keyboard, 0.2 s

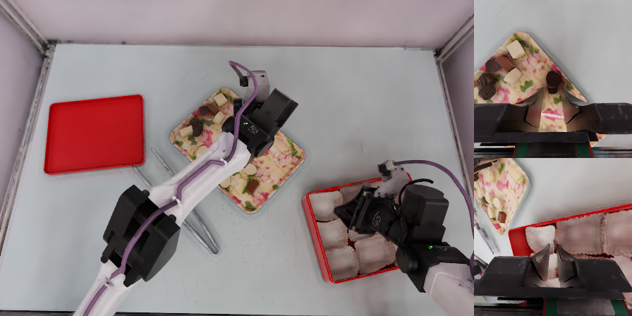R 245 721 125, -37 71 60, 90 44 3, 14. L 36 726 344, -6 72 69, 100 0 9, 35. Camera 750, 0 94 33, 100 0 0

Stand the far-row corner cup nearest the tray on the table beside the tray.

R> x1 L> x1
